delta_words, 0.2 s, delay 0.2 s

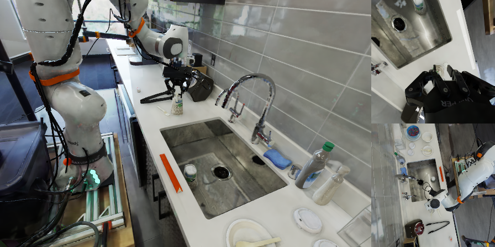R -18 447 909, 1 100 3, -100 1 9, 41. Camera 803, 3 57 82, 100 -6 0

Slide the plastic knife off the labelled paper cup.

R left 4 down 4 away 45 tipnear 1 ccw 7 tipleft 1 close 1
